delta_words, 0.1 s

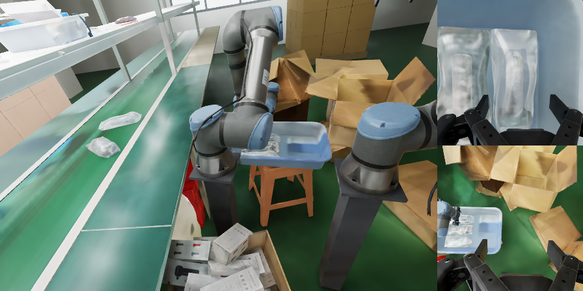R 548 109 819, 12 87 48, 96 1 -26, 87. L 181 750 1144, -15 98 13, 25 -9 96, 88. Camera 543, -8 58 81, 99 14 0

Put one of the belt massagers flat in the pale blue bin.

R open 1 L up 2 tipaway 0
